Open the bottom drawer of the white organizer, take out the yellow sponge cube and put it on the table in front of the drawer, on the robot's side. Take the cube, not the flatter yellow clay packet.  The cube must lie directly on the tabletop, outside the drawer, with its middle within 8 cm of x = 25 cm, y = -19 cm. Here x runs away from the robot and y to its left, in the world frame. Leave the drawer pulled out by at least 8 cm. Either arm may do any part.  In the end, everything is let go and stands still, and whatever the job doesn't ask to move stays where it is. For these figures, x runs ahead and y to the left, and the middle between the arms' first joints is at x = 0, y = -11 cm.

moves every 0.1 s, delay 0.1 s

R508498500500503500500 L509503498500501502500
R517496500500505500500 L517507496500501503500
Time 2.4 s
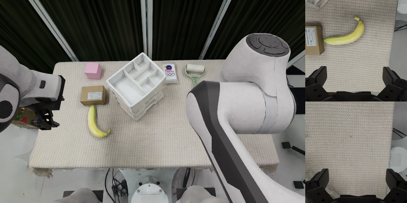C567 R547639299499600496500496400085e546550184 L419635300499600499502499400085e422550181

R533492501500510500500 L535515492501503507460
R547488501500514500500 L550522488501504509460
R557486500499516499500 L567531485502505512460
R561485499498517499500 L577537483502506514460
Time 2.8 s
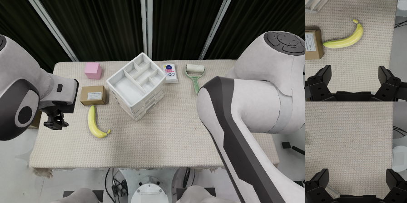C567 R556636300498600498490498400085e545550184 L430638298491600500497499400062e423550181

R552487498497515499500 L582541485502506516470
R543489498497513499500 L583544488502506517479
R526494498496509499500 L583547495501507518489
R515498498496505499500 L583549501500507518500
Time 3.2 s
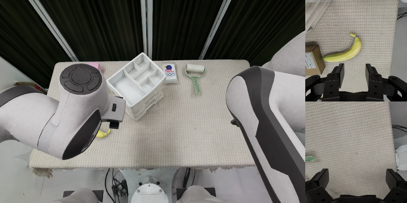C567 R569633300498600500477499403085e543549185 L453649293474596505489502401032e426548187

R507500498496503499500 L583550510500510517500
R505501497496502499500 L585552516500513515500
R504501497496501499500 L584556525499519511500
R504501497496501499500 L583559531498523507500
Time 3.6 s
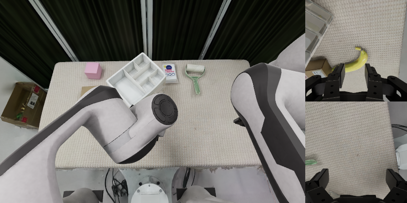C567 R570632300498600499476498403085e543549186 L476660295456589516473504404032e434545208

R504501498497501499500 L580563538497527504500
R503500499 L577566543497528503500
R502500500 L567565545497527502500
L559562544497524502500
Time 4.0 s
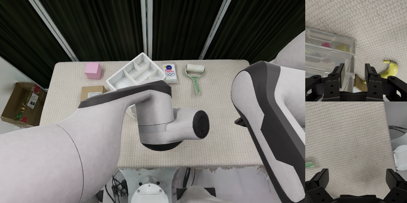C567 R571633299499600496475496403085e543548187 L498676308459585533441503420032e440549242

L544552537497519502500
L533542532498515503500
L521527521499509502500
L513515513500505502500
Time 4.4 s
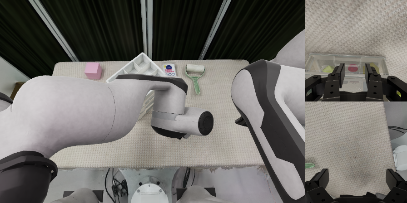C567 R571633300499600496475496403085e543548187 L507688316464586537430501429032e443557259

L508506507500503502500
L505502505
L503501503
L501502503500501503500
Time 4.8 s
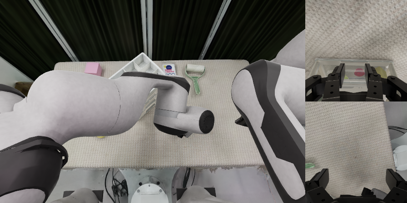C567 R571633299499600496475496403085e543548187 L508688317464586538429501430032e444559262

L500503502
L500503502
L501503501
L500502501
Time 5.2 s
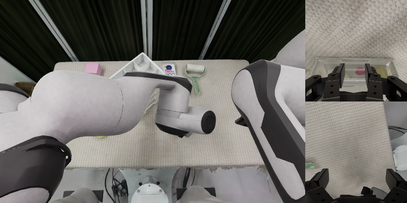C567 R571633299499600496475496403085e543548187 L508689318463585538428500430032e445559262

hold
hold
hold
hold
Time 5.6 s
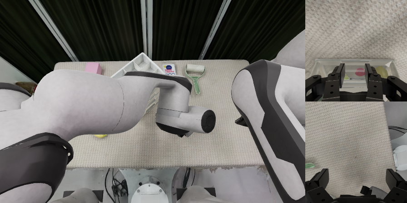C567 R571632299499600496475496403085e543548187 L508689318463585537428499430032e445560263

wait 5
L497505502
L494511506
L488522512
L484532516
L483538517
L484540516499498497500
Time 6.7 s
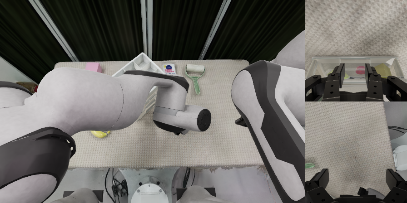C567 R571633299499600496475496403085e543548187 L503694323461583539428498431032e445562266

L488534514499498496500
L491527514499498496500
L494519513500498496500
L494515514500498496500
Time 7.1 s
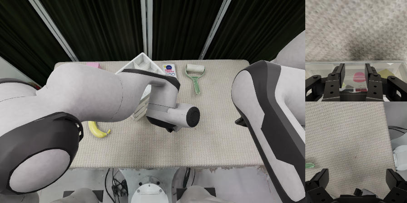C567 R571633299499600496475496403085e543548187 L498702327460584538428497431032e444565270

L496511511500498496500
L498509508500499496500
L500507505500499496500
L500506504500499496500
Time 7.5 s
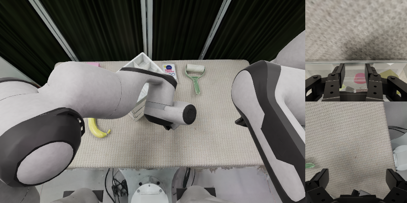C567 R571633299499600496475496403085e543548187 L497703329461584538428497431032e444566271

L500505504500498496500
L500505503500498496500
L501505503500498496527
L501505502500499497527
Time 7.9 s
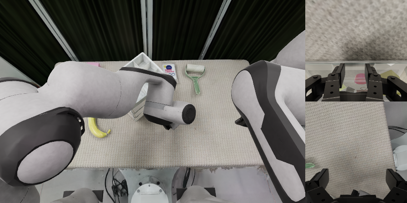C567 R571633299499600496475496403085e543548187 L497704329462584538428499431035e444567271

L501505500500499498524
L501504499500499499515
L506503494500499499507
L510502490500499500506
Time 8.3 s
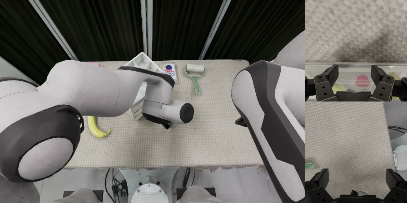C567 R571633299499600496475496403085e543548187 L496705330463585538428499430053e444567272

L516502483500499500506
L522502478500499500506
L527502472500499500506
L530502468499499500506
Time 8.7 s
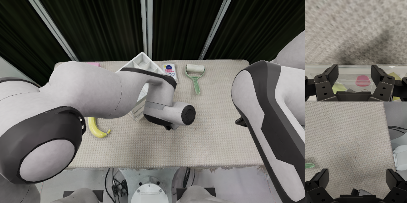C567 R571633299499600496475496403085e543548187 L499705327463584539428500430053e445567271

L531502466499499500506
L531501466498499500506
L530501467498499501506
L529501468498498501506
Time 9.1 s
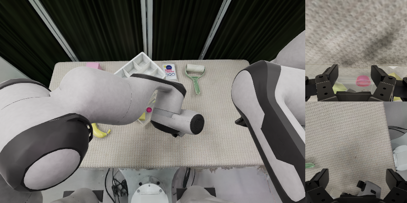C567 R571633299499600496475496403085e543548187 L508705319464585539428501431053e449568270

L529502468
L529502468
L527501471
L524501473
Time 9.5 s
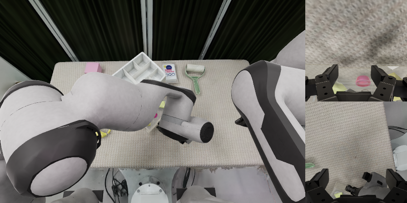C567 R571633299499600496475496403085e543548187 L514705312464585539428501431053e453568269

L517501480
L512502486
L507501491
L505501493
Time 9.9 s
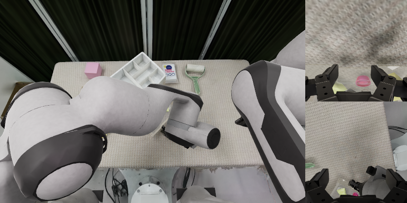C567 R571633299499600496475496403085e543548187 L517705309464585539428501431053e455569268

L505501493
L505501493
L504501493
L503502493
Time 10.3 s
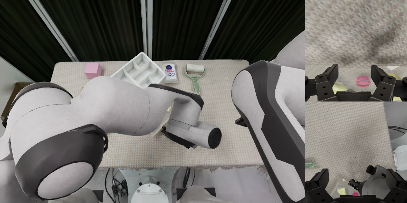C567 R571633299499600496475496403085e543548187 L518705309463585538429501430053e455570269

L501501495
L499501497
L497500499
L497500500
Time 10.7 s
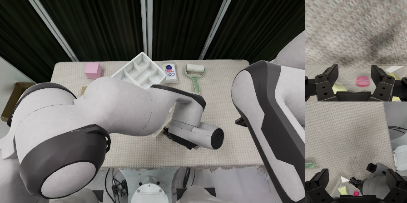C567 R571633299499600496475496403085e543548187 L519705308463585537429500430053e456570269

L497500500
L497500500
L497500500
L497500500
L497500500
L497500500
L497500500
L497500500
L498500500
L498500499500501500496
hold
L504498493
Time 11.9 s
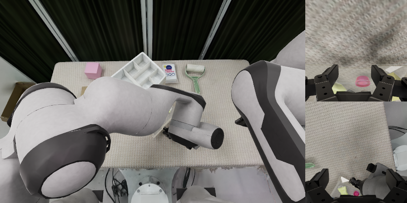C567 R571633299499600496475496403085e543548187 L519705307462585537429499430049e456570269

L511496489
L515487486497504499500
L518478483494508498500
L514465486489515496500
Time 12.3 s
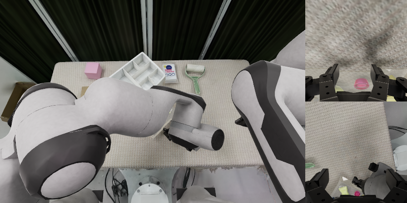C567 R571633299499600496475496403085e543548187 L521705302463587533427495432049e454568268

L508454492485520495500
L497451501483522493500
L488452506482524492500
L479462509482524492500
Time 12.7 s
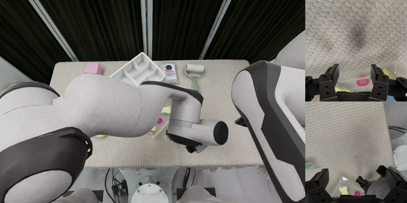C567 R571633299499600496475496403085e543548187 L522695301472593522416487447049e447564266

L474472508482525493500
L469484509482525493500
L467492509482525493500
L465497511482525492500
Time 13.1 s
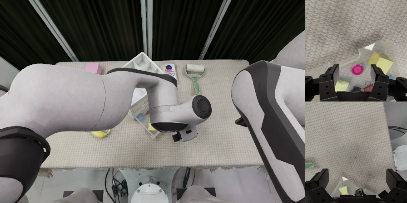C567 R571633299499600496475496403085e543548187 L513689304481598506406484471049e435558264

L465499512481525492500
L469500512483523493500
L476500510485521493500
L489500505490514495500
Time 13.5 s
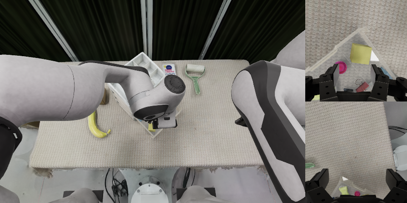C567 R571633299499600496475496403085e543548187 L499690308487599490401486497049e425558266

L499499500494509496500
L506497498498505498500
L509495498500503499500
L508494500
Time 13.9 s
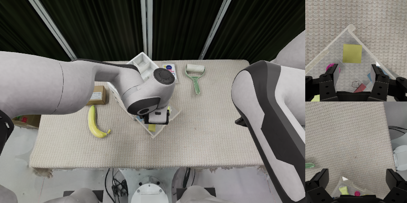C567 R571633299499600496475496403085e543548187 L498691307488598486401489502049e422559267

L506495502
L504496503
L501497504
L500498504
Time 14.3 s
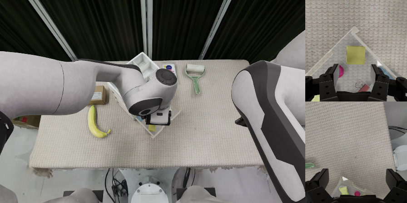C567 R571633299499600496475496403085e543548187 L500690307489598487401489503049e422559267

L500499503
hold
hold
hold
